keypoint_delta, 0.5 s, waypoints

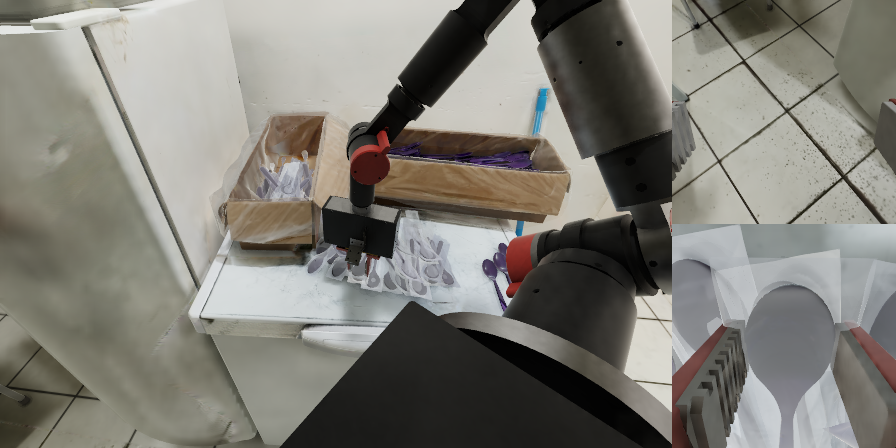R 42 512 465, 0 100 0, -94 0 35, 31. L -628 727 -7, -54 68 50, 69 3 72, 70. Base. Head -48 40. Camera 547, -1 64 77, 100 1 0

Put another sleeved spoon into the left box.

R497482500494501503502501498 L500500500500500500500500500 B500500500 E500500
